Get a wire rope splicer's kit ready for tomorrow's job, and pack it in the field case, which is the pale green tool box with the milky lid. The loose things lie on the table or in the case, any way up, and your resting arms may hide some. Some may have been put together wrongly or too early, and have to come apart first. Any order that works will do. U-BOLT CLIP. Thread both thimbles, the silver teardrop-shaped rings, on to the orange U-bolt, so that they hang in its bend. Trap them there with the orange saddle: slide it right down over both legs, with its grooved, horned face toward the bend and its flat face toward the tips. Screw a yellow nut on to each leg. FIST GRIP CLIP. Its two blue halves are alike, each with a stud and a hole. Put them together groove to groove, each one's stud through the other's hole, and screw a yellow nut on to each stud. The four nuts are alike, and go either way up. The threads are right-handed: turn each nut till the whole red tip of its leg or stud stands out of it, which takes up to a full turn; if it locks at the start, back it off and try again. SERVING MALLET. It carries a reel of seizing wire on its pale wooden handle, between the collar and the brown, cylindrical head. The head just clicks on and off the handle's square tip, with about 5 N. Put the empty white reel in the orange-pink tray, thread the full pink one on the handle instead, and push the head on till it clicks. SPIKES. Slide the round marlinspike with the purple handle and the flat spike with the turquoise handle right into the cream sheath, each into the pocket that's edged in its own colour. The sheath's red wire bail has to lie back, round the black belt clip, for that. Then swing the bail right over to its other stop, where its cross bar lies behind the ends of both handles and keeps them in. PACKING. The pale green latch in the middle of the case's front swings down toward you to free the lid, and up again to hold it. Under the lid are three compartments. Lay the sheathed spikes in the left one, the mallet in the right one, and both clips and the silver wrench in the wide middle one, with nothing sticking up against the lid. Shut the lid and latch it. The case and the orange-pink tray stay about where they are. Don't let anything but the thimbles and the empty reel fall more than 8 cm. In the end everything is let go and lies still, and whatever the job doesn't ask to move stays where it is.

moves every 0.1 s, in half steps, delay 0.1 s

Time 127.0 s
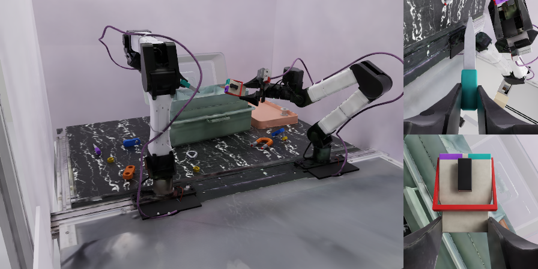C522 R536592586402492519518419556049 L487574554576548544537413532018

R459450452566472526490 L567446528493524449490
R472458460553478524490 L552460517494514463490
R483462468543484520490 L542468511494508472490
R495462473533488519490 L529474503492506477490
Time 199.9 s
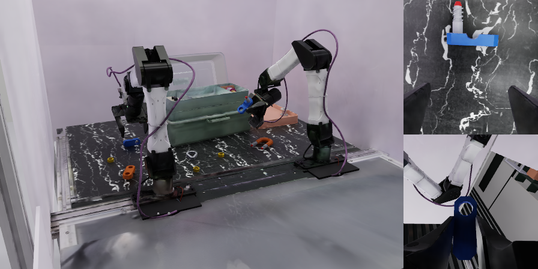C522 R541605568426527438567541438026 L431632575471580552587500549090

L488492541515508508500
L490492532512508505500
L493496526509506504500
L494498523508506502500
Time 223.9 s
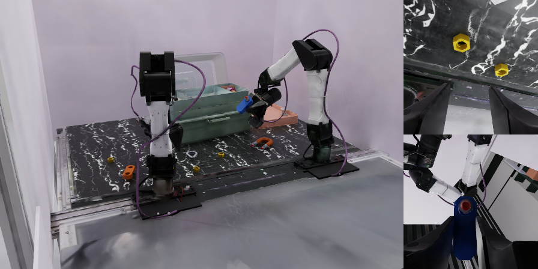C522 R541605568426527438567541438026 L474631528503600502568497574046

L485512490496494509500
L484512488495494507500
L486512487495494507500
L487510489495494507500
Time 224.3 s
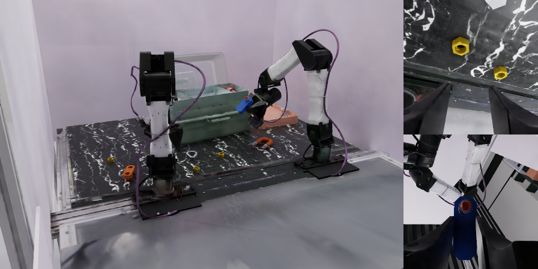C522 R541605568426527438567541438026 L473632528502600501567498574046

L491506491497496506500
L494502497
hold
hold
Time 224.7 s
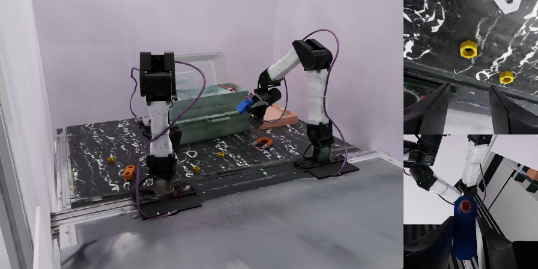C522 R541605568426527438567541438026 L472633527499600500566501575046

hold
hold
L499522507502498499500
L499544514502496499500
L498562513
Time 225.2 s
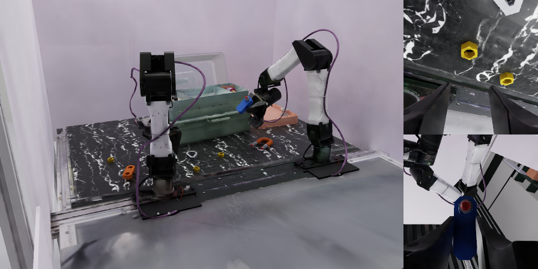C522 R541605568426527438567541438026 L472635526499600500565501576046

L499566514502494499500
L499560514
L499552514504498500500
L499540512503500501500
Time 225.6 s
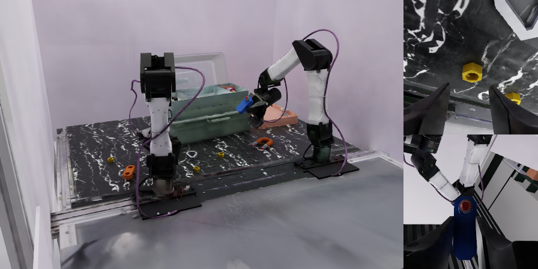C522 R541605568426527438567541438026 L472645526499600497563503577046

L501530506500500500500
L499514507504500500500
L500500509507500501500
L501498506
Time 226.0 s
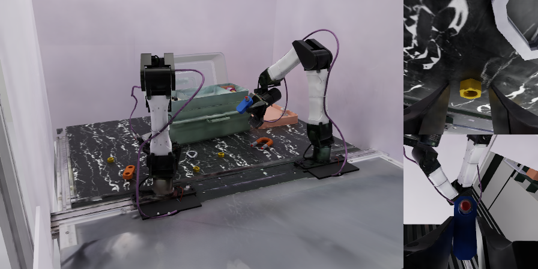C522 R541605568426527438567541438026 L472648526499600498563502578046

L500498504
L500498504
L500498504
L500498504
L500498504
L500498504502502499460
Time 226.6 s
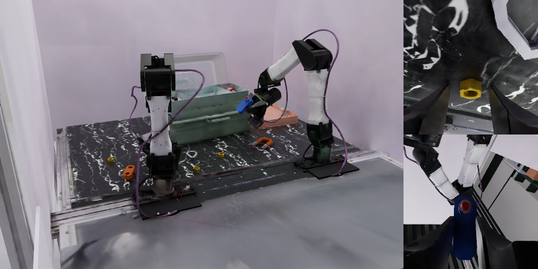C522 R541605568426527438567541438026 L472648526499600499563502578046

L500498504502502499460
L501498502500502500468
L501498502500502500480
L501498502500500500480
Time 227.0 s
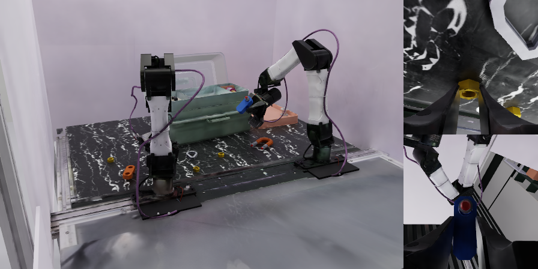C522 R541605568426527438567541438026 L471648527499600499563501578022

L501498502500500500480
hold
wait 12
R511488521510516506490 L506466503504500498490
R523474544521532514490 L512432510507498496490
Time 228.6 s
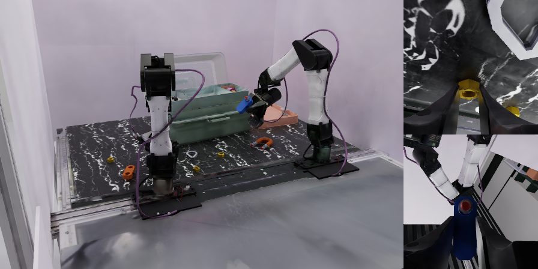C522 R541605568426527438567541438026 L471648527499600500563501578022

R532482556528540519490 L532422522512498489490
R534492556533542523490 L552430522514496484490
R528510549529538521490 L565452511509496479490
R523520544524536519490 L569460506506494477490
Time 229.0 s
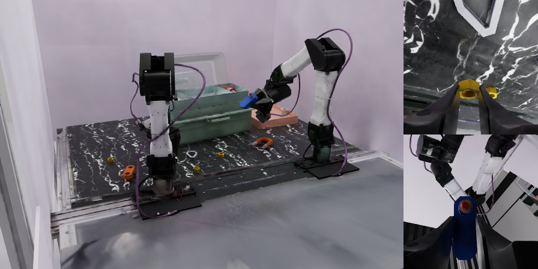C522 R547604576413529459550554432026 L475636533501599511562491578022

R522520541522532520490 L571456519511492474490
R518518538524528519490 L576448532516490471490
R516518534522524520490 L582446540522490468490
R515522533521522518490 L584444544522488465490
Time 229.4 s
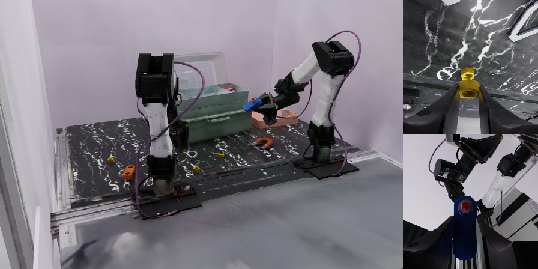C522 R551609580407527476536560429026 L485630536510598517559480579022

R512516527520518517490 L606428559530484459490
R510508524519514515490 L625410574535482452490
R506498515518508513490 L642394583543482448490
R503492510515504510490 L644384587545482444490
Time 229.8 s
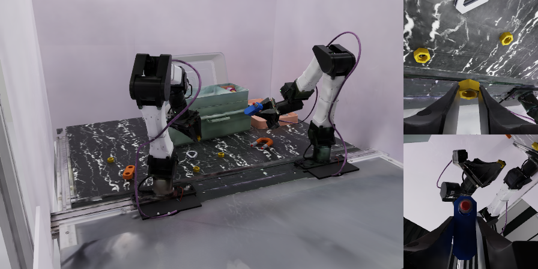C522 R552613583404525485527564428026 L500620544525592532550460577022

R502490504512500510490 L641390590543482445490
R503490501511500508490 L638396594543480448490
R504492498508498507490 L635398592541482449490
R504492498508500507490 L631402589540482452490
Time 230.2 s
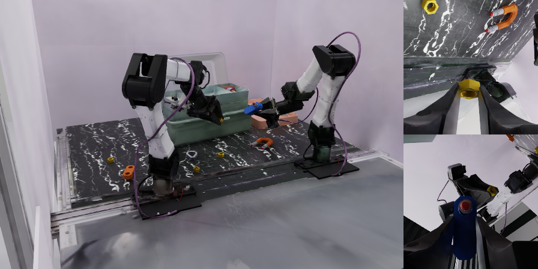C522 R552612584404524486526566429026 L521607553542577548534437570022

R503494496507500505490 L625406585539482454490
R501496497506500503490 L622404585540482456490
R500496500 L607424581535486463490
L589444577530488471490
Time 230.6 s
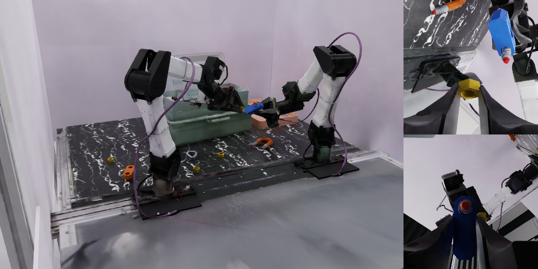C522 R552611584403522487524569431026 L540599561551562560519424562022

L555468566521490480490
L534484552516492487490
L519482535513494491490
L513478525514496492490
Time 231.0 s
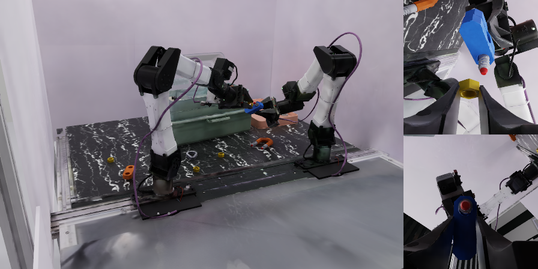C522 R552611584403522487524569432026 L545600568551557564513421560022

L512474518512498493490
L510476515512500493490
L511478512511500494490
L511480512509502495490
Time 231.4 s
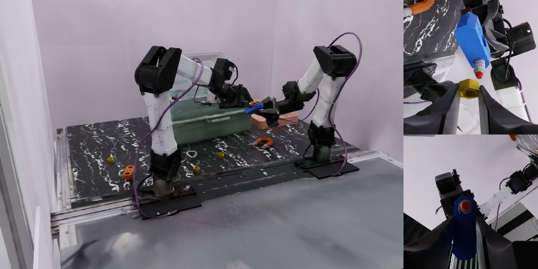C522 R552611584403522487524569432026 L546598569551555566511420559022

L510484510509502495490
L508488507505502497490
L504494503
hold
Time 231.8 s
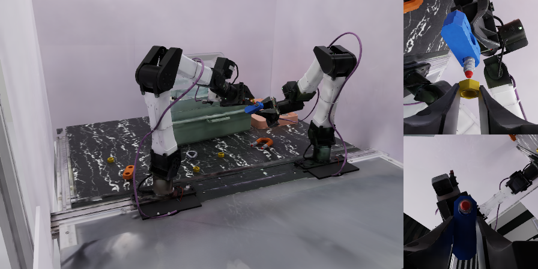C522 R553611584403522487524569432026 L547596570552552567509418556022

hold
hold
hold
L502514499500500500490
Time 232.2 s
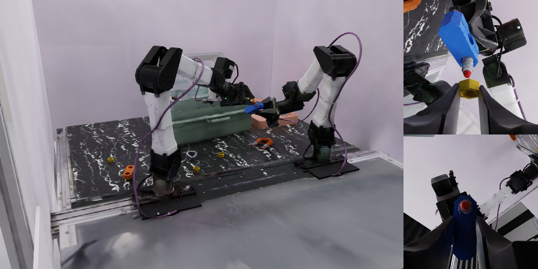C522 R553611584403522487525568431026 L547596571552552568509418556022

L504526503498498501490
L504532503
L503536501
L499522503497498499490
L497508504499498498490
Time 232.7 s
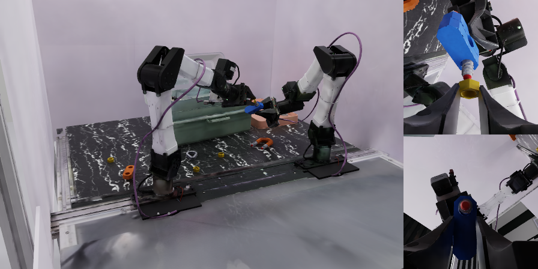C522 R553611584403522487525568431026 L548597572553551568509417555022

L496506502
L496508500
L497508499
L496508500
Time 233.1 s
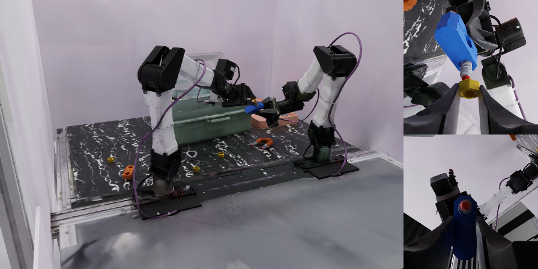C522 R553611584403522487525568431026 L549597572553550568508417555022

L496510500
L496510500
L502508504499498498490
L507506510
L510508515
L511510517
L511502517
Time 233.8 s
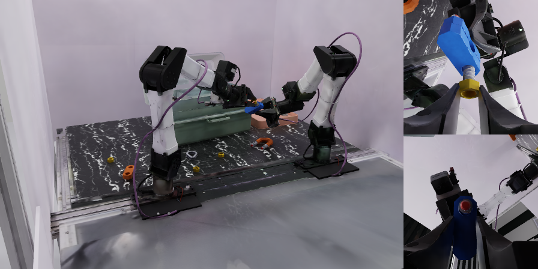C522 R553612584403522487524568431026 L549600573553551568509417556022

L511496517504498498490
R498498496 L507500512511504508490
R497498495 L505500509516510517490
R496496493 L502502508530524536490
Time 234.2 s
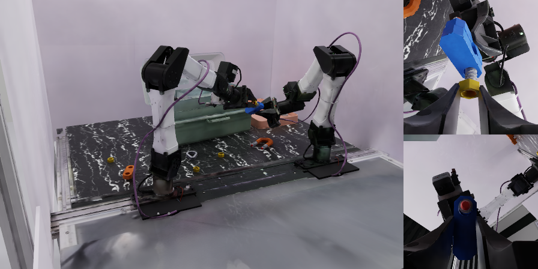C522 R553612585403523489524568430026 L550600574552551569510416554022

R497496495 L498506510543534552490
R497496495 L501506506562550574490
R497496495 L505506504575562589490
R497496495 L506506503582568599490
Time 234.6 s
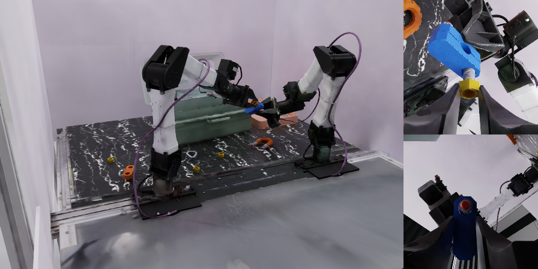C522 R553612585403523489524568431026 L551599575553548570541413528022

R499496494 L499502507587568603490
R501496497 L497498506587568603490
R502496499 L498494508589568604490
L498492508589568604490
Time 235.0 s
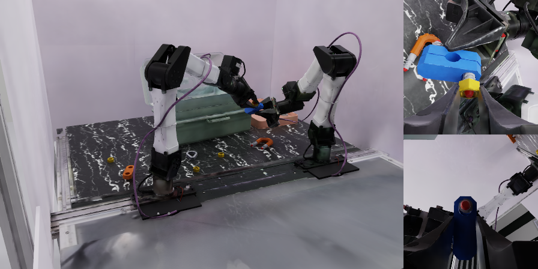C522 R553612584403522488524568431026 L552599575556544570576439478022

L498492510591566603490
L500490509590566602490
L502488508590566602490
L501496506591570603490
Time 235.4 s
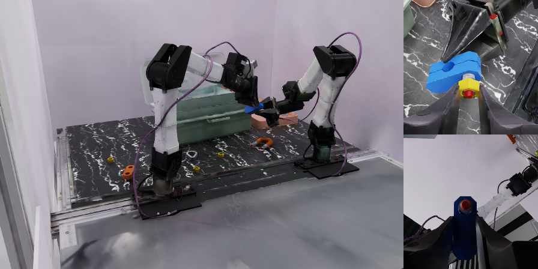C522 R553612584403522488524569432026 L553599575559542569578494438022

L501502502589570604490
L500494500593570602490
L501486497594570600490
L502484495595570599490
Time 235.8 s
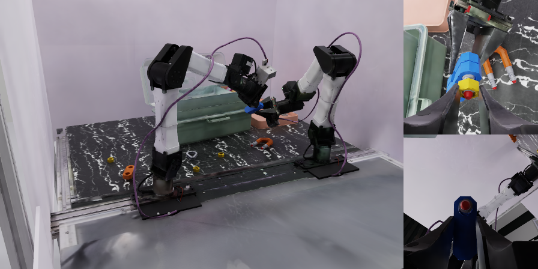C522 R553611584403522488524569431026 L554599574561543566543552426022

L501478493595570597490
L500480491594570595490
L501480488591568594490
L500484487581562584490
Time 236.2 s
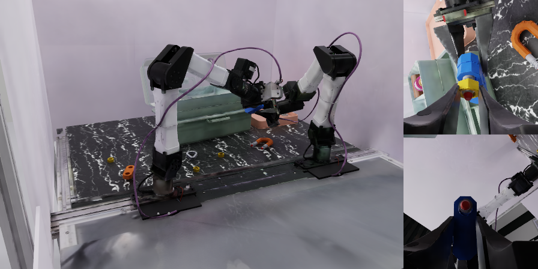C522 R553611584403522488524569431026 L554600574563545563488586450022

L498486488572556575490
R500504500 L495488487551540552490
L493490488534528534490
L497496490517516518490
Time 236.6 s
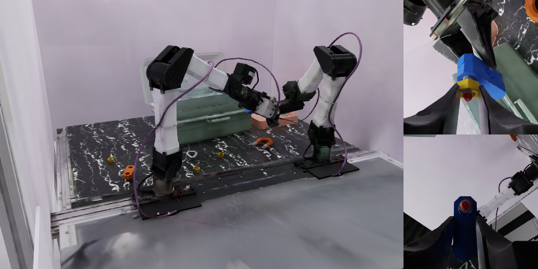C522 R553611584403521487524569431026 L554601573563547562455587480022

R501504502 L502502492506508508490
R501504502 L502502492
R501504502 L501502493
R501504502 L501502493
